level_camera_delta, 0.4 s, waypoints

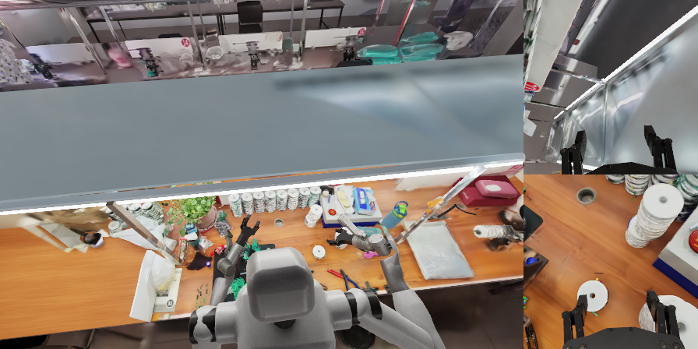R 338 1080 464, -48 73 48, 71 0 70, 71. L -68 997 520, 49 -30 82, -57 -82 4, 71. Camera 1267, -2 77 63, 100 3 0

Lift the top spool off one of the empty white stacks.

R592498517501524500501 L500500500500500500501
